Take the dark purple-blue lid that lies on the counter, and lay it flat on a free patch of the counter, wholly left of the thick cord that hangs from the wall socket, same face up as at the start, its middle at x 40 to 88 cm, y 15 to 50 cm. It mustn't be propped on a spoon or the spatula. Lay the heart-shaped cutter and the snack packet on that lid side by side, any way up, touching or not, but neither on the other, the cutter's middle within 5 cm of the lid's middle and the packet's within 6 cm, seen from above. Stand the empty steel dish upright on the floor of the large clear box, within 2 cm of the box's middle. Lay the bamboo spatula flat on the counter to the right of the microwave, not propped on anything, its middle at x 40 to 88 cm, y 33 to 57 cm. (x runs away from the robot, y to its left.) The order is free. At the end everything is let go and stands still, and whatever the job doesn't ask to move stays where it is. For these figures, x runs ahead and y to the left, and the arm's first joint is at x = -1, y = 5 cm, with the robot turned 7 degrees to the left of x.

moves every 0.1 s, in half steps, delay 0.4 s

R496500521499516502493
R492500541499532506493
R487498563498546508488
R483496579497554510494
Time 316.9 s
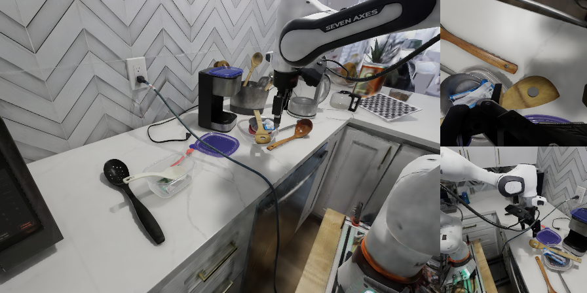C532 R555578423512598513454517413087e616491319

R481498589497558510488
R478500590495558509494
R478502590495558509487
R477504587495558509492
R480506586495560509487
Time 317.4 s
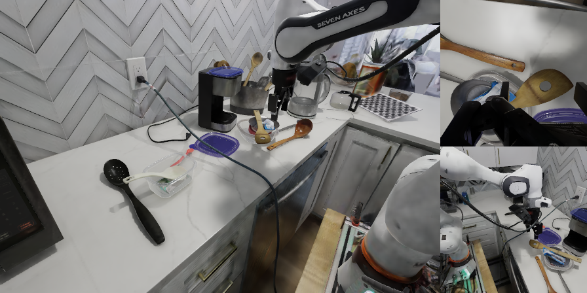C532 R554578431511599510434515426073e611491324

R481506585495560509493
R481508585495560509488
R480512582495558509493
R482512578495556509489
R482512569494550508493
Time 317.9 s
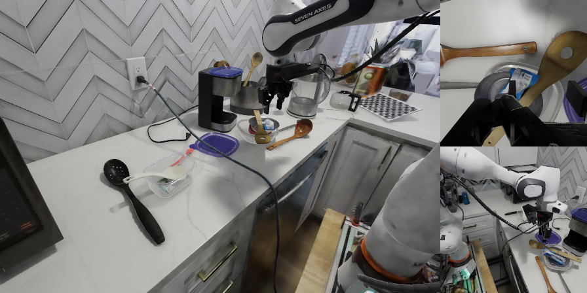C532 R552580444508600506412509453053e601491335

R485510560495542506500
R489504542495530504500
R491502534495524504500
R492498528495522504500
R493498526495522504500
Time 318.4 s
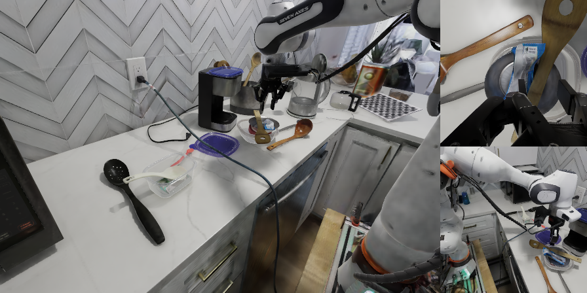C532 R549583457504600502401504485039e593493346

R493498526495520504500
R493500526495520504500
R493500526495520504500
R495500522496518503500
R496498516496512503500
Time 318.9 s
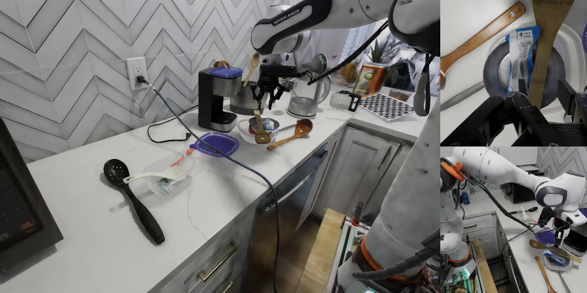C532 R548584461502600502400502496039e591495350

R496496512496508503500
R496494507496506503500
R497492505496506503500
R497492505496504503500
R497494505
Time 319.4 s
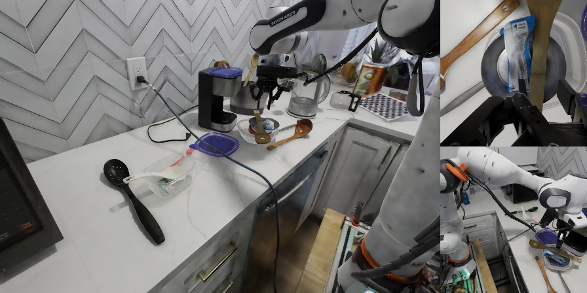C532 R548585464501600501400501503039e589496352

R500494504
R500498504
hold
hold
hold
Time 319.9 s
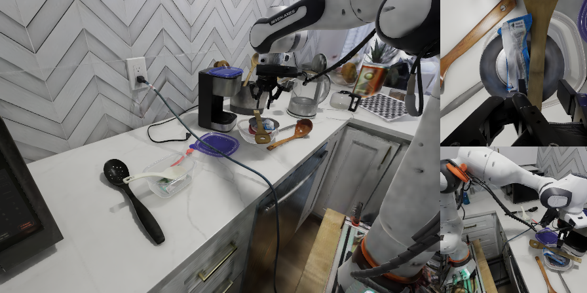C532 R547584465500600500400500505039e589496353

hold
hold
hold
R500512509
R498526521
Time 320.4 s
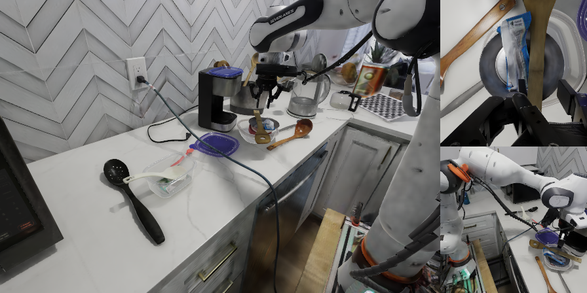C532 R547585465500600500400500505039e588497355

R498544535
R495554545
R496552547
R495550540
R496542529
R496534521
R496526516
R497522514
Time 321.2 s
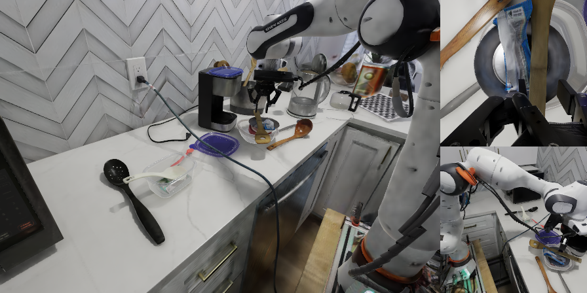C532 R547593469500600498400501506039e585499359

R498520512
R499522511
R500524509
R499520506
R499514506
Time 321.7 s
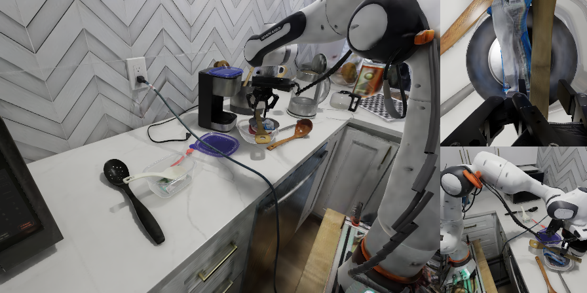C532 R547598471501600498400501506039e583501362

R500510504
R500506504
R501504503
R501504503504496502460
R500506500504496502460
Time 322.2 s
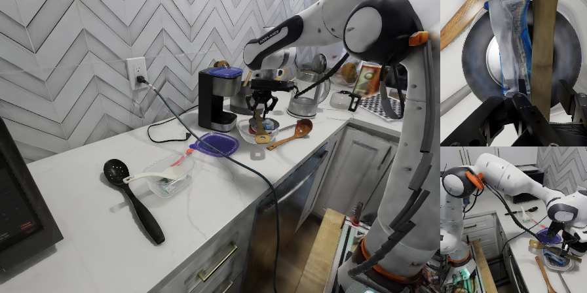C532 R547600472501600498400501506039e582502363

R501506498502498501464
R500504496502500501473
R501502494500500500477
R501502494500500500477
R501502494500500500477
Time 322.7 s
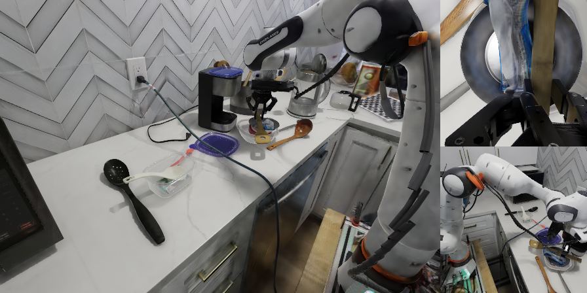C532 R546601473500600500400500505023e582502363

R501502494
R501502494
R501502494
R500502496
R500502496
R499502497
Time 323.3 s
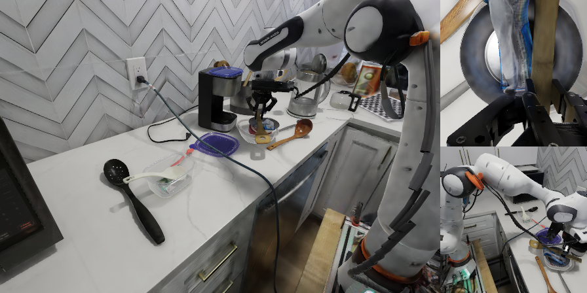C532 R546601473500600500400500505023e583502363

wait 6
R480480499
R462458500
R451446477498498499490
R448438457501496498490
R454436446
R472448458502500496490
R486460457500500496490
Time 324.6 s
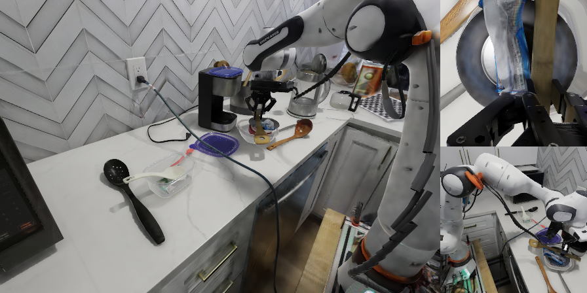C532 R543600471499600499400499503023e583501361

R496470460500500496490
R497476462
R496476464503500495490
R497476471
R498474478
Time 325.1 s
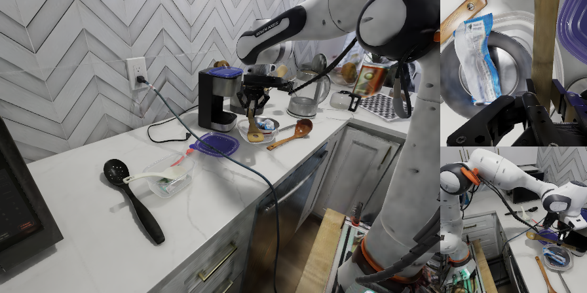C532 R535594463498600499400498499023e584498357

R499476484505502496490
R499476488
R499478488
R498478490505502496490
R500478496504502497490
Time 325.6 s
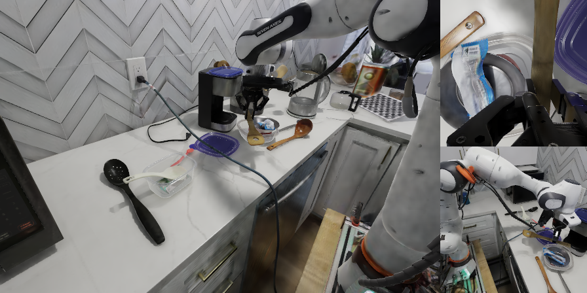C532 R533594456499600498400499497023e585497353

R501478503505502498490
R503478506506504497490
R504478509506504497490
R503478511506504497490
R502480510506504497490
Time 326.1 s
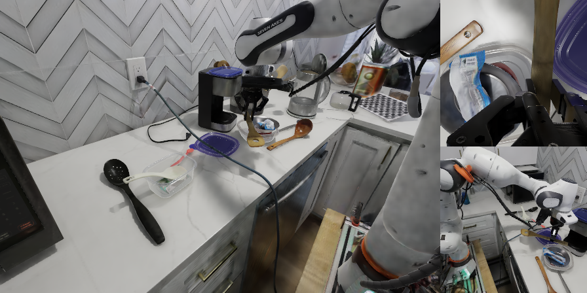C532 R532593453499600497400499496023e586496351

R500482509505504498490
R500486509
R501492507
R501498507
R500500504
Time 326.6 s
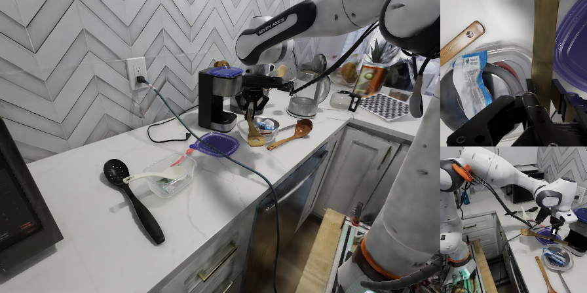C532 R533591453500600500400500497023e587495350

R500502504
R500502504
R500502504
R500502504
R498502504
R498502504
R498502504
R498502504
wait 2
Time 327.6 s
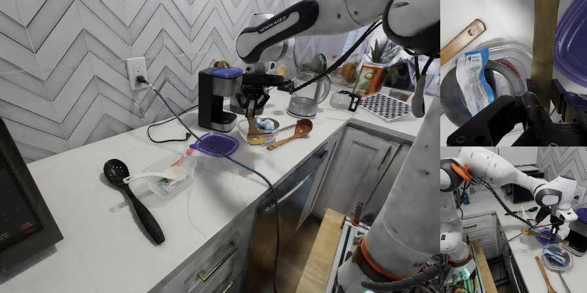C532 R533591454500600500400500498023e587495350

hold
hold
hold
R488496471498496499490
R475496444498492499490
R465494421498490499490
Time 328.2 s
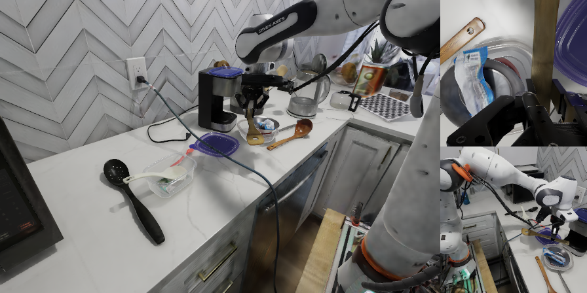C532 R533591454500600500400500498023e587495350

R462492399498490499490
R466488388500492500490
R472488386500492500490
R473488387500492500490
R472488389500492500490
R472490390500492500490
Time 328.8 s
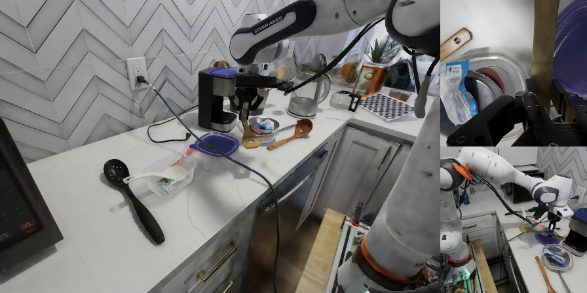C532 R524590445500600500400500492023e587494347

R470492394500492500490
R469492396501492498490
R470492398501492498490
R467490399501492498490
R467490399501492498490
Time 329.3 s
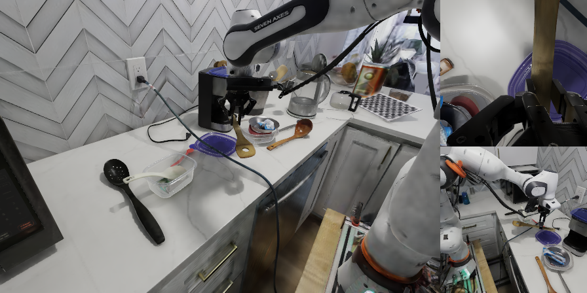C532 R515588428500600499401500485023e591492340

R468490402501492498490
R467488404501492498490
R466488405501492498490
R465488407499492497490
R461488410499492497490
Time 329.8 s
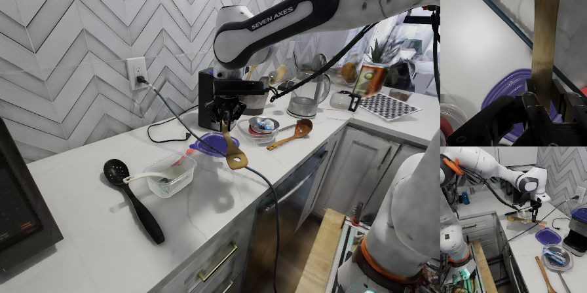C532 R504587413499600500402499479023e592491336

R458488412499492497490
R454486415499494497490
R450482419499494497490
R443482423499494497490
R441484427499492497490
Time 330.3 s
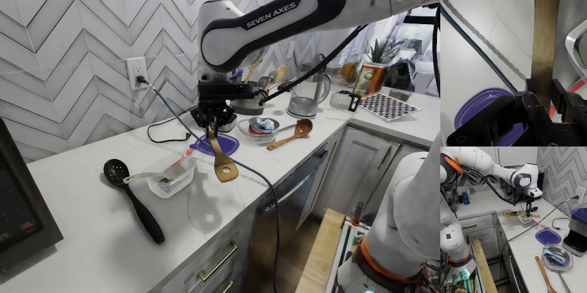C532 R493585396499600500404499471023e592491333

R435488430497492496490
R431490433498492495490
R430492436498494495490
R425494441498494495490
R422496441498492495490
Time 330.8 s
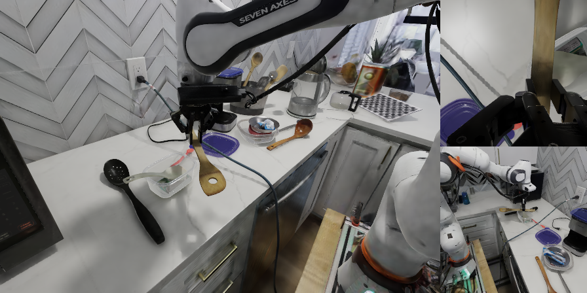C532 R481582383498600501406499465023e589492332

R422496446498492495490
R421500448500492496490
R419502448500492496490
R419504448500492496490
R418510450498492495490
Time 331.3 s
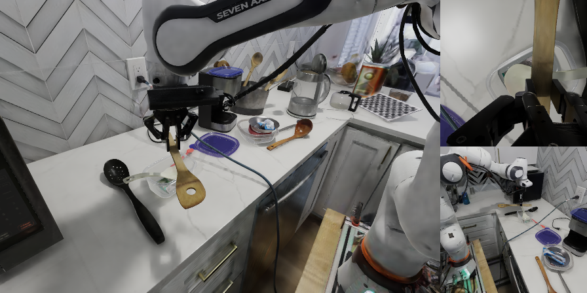C532 R468581372498600500409498460023e582494334

R417516452498492495490
R419520453500492496490
R421530452500492496490
R424538451500492496490
R427542450500494496490
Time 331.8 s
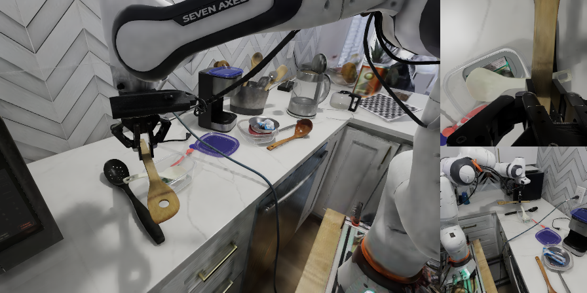C532 R453582363498600500411498454023e571498336

R433550451500494496490
R438556450500492496490
R443560450499492497490
R450566449499492497490
R455570452500492500490
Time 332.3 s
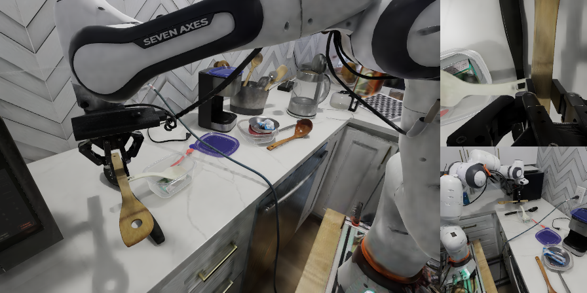C532 R439590354499600500415499448023e559505338

R461566455500494500490
R471548465
R479542475499498502490
R487536486
R490534493
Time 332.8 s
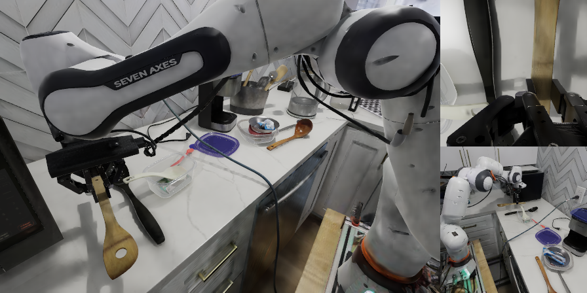C532 R432603345501600500418501443023e549512337

R495532493
R497528492
R500522491
R500520491499500502490
R502518492
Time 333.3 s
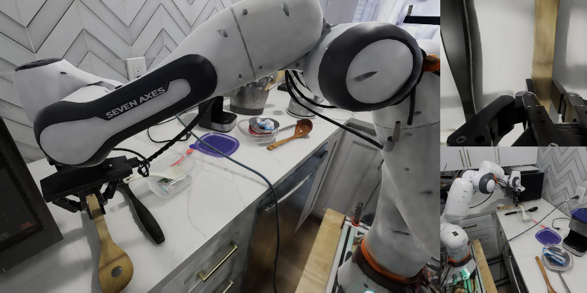C532 R429612342501600500419501441023e545516337

R505518491
R505516491
R506510492
R506506492
R508502493
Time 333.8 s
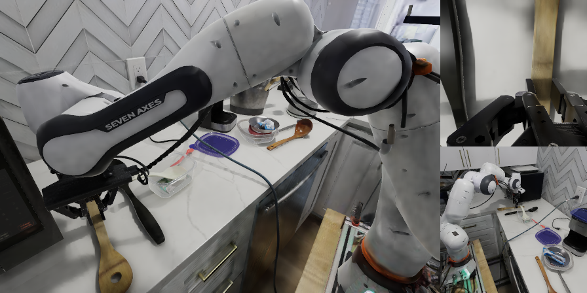C532 R428616341501600499419500441023e544518338

R507500495
R507500495
R507500495
R509500496
R509498496
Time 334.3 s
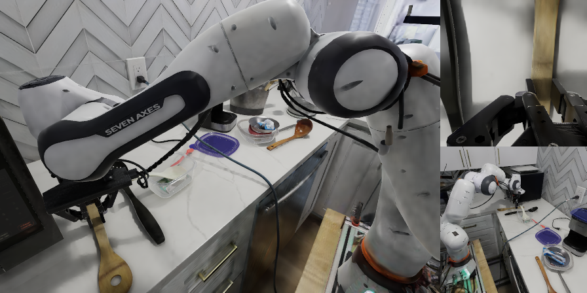C532 R428617341501600499419500441023e543518338

R510498498
R509498500
R508498502
R505498503
R503498504
hold
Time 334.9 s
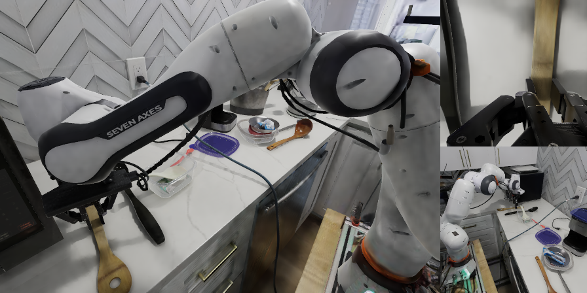C532 R428617340500600500419500441023e544518338

hold
R498498499500498500520
R498498499500498500520
R498498499500498500520
R497498501500498500513
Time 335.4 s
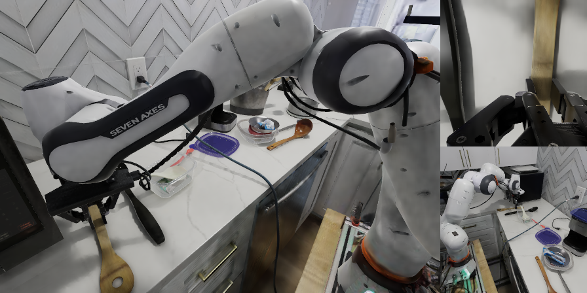C532 R429617341500600500419500441023e544517338

hold
hold
hold
hold
hold
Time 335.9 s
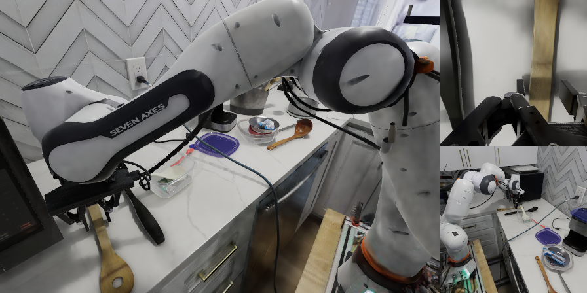C532 R429617340500600500419500441043e544517338

hold
hold
hold
hold
hold
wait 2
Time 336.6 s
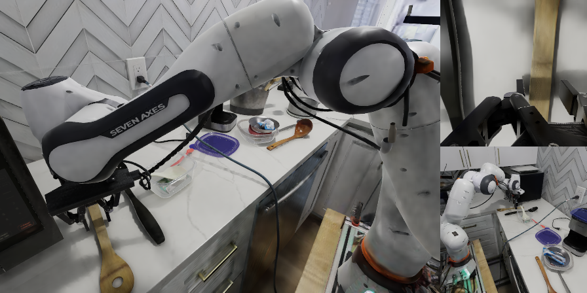C532 R429617341500600500420500441043e545516338

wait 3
R501474498
R501444498
R531418509501510498500
R562402519501518498500
R584412528500524500500
R601428532498528499500
R608448531496528498500
R610462535496528498500
R609470537496530498500
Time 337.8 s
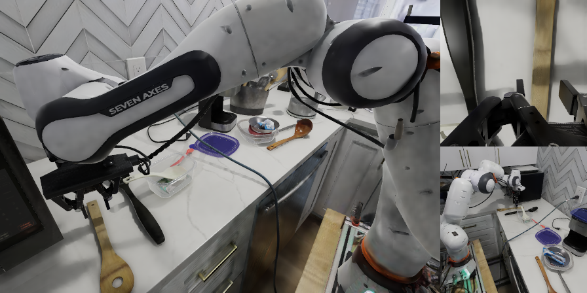C532 R432603345500600501417500445043e550511337

R607472538496530500500
R603476540497530501500
R600478546497530501500
R598482546496530503500
R591486550496530503500
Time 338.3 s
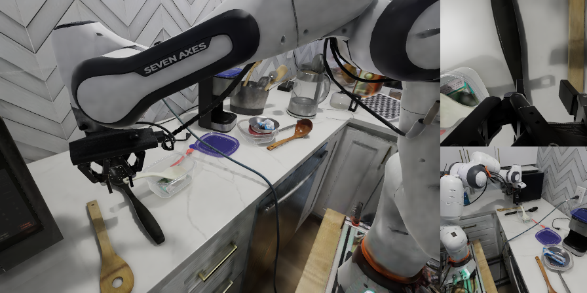C532 R446595353501600501410501456043e562503337

R589490553495530504500
R584492555495530504500
R579498557497530505500
R575500559497530505500
R571504559497528505500
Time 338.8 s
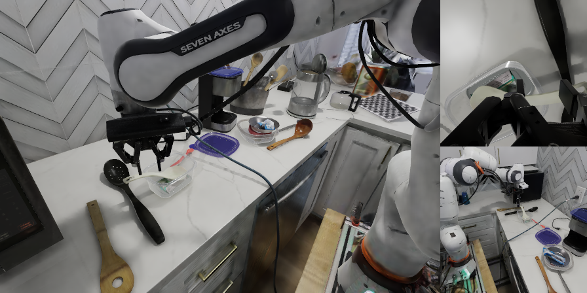C532 R461591365502600502405503469043e573497336

R568506560496528507500
R564508563496530507500
R560510563496530507500
R557512564496530507500
R556512565496530507500
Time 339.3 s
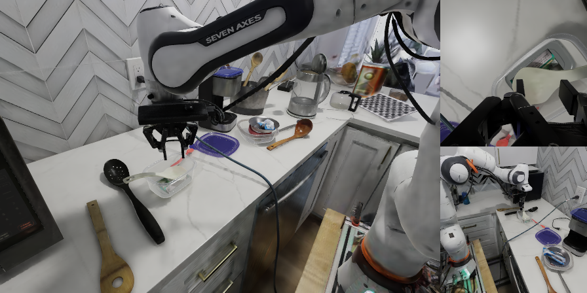C532 R474590379503600502402504483043e580494336

R554514564498530508500
R553514566498530508500
R552516565498530508500
R550516564499528506500
R549516566499528506500
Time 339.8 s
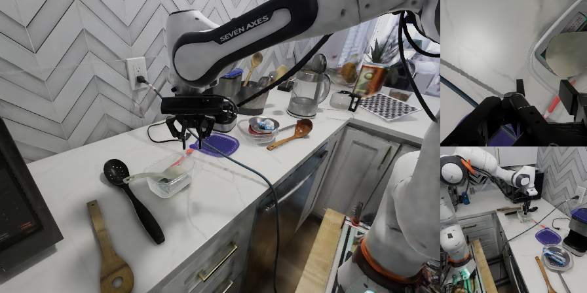C532 R484591395503600501400503497043e583493337

R545516569499530506500
R544518571499530506500
R543522572497530505500
R543524574497530505500
R540524575497530505500
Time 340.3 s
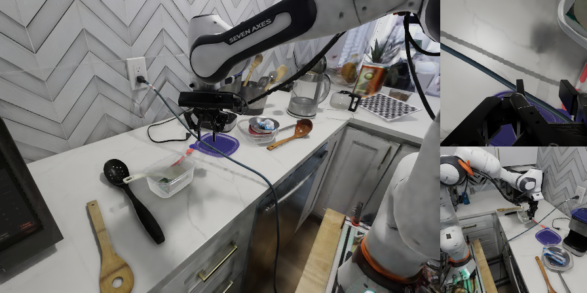C532 R495593410503600501401503511043e585493339

R536522578499530506500
R534520578499530506500
R529518574499528506500
R518514557499522506500
R512516547499520506500
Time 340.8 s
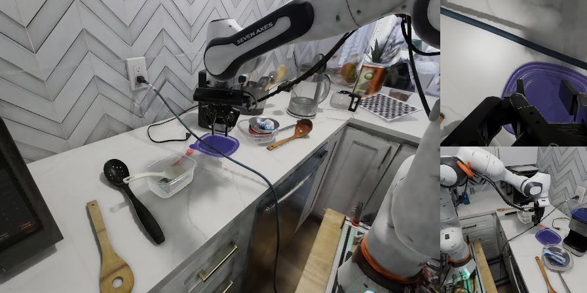C532 R506595424503600501403503526043e585494343

R507516538499518506500
R507518533499518506500
R507516531499516506500
R506514528499514506500
R501512523499514506500
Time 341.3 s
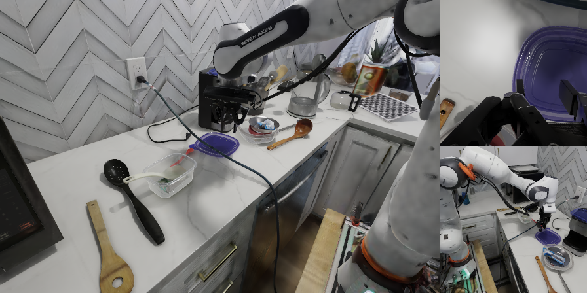C532 R513597435503600500406503535043e584495346

R501512521499512506500
R499512520499512506500
R499512520499512506500
R499510520499512506500
R494508515499510506500
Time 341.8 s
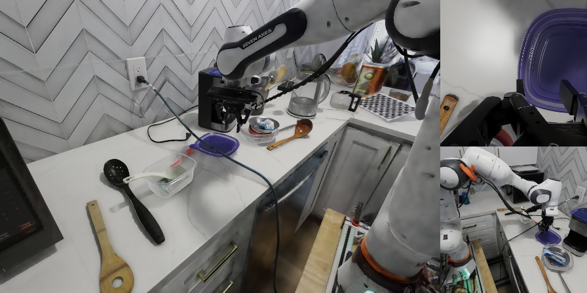C532 R516599439503600500408503540043e584495348

R492508511499510506500
R489506508499508506500
R487506507499508506500
R487506507501508507500
R488506505502508505500
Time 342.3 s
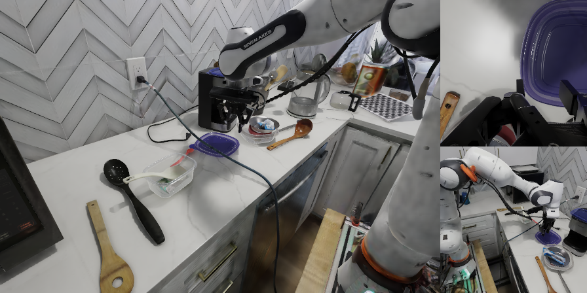C532 R518600441503600500409503542043e583496349

R493506505500506504500
R496504503
hold
hold
hold
hold
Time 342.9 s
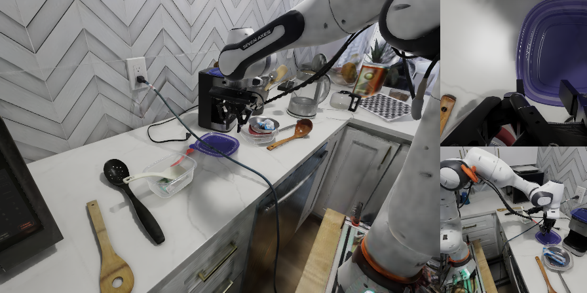C532 R517601441500600500410500544043e583496349

hold
R505516496
R512532490
R518554487
R525566482500502500500
R526564480
R523556483
R516544486
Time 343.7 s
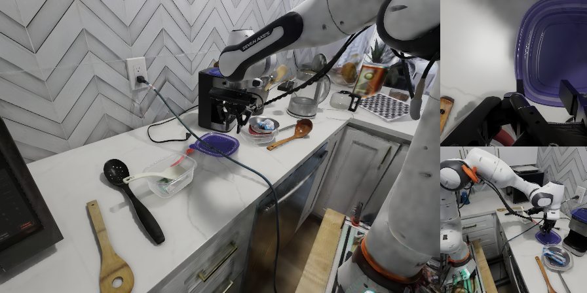C532 R517605441500600500411500545043e582496350

R513536489
R510530489
R509528491
R509526491
R509526491
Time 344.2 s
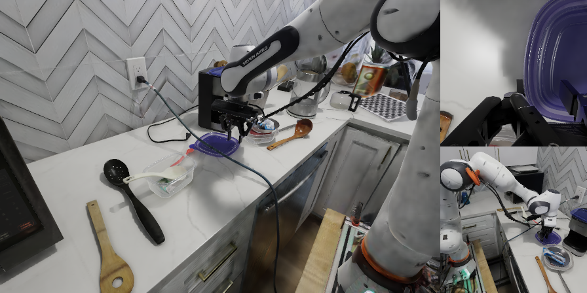C532 R519614440500600500411500546043e581497351

R509526491
R509520491
R507514490
R507508490
R507506490
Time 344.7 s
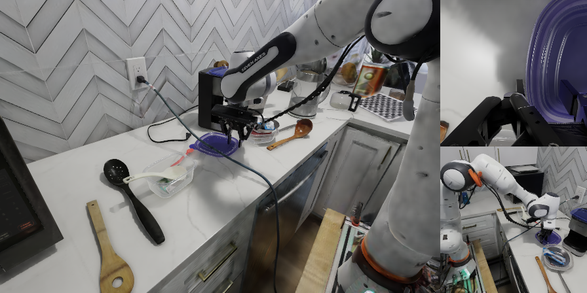C532 R519617440500600500411500547043e580498352

R507506490
R507506490500498500460
R507504490500498500460
R507502490500498500460
R508504489498498499469
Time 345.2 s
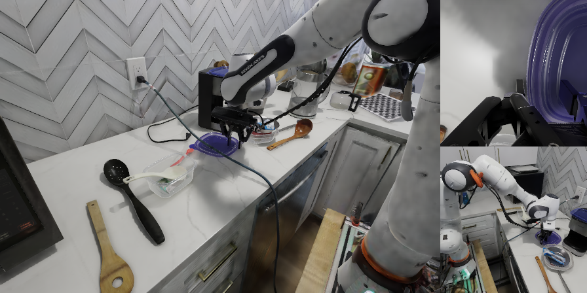C532 R520618440500600500412500547043e580498353

R507506490498498499478
R506506492498498499480
R506506492498498499480
R506506492498498499480
R506506492
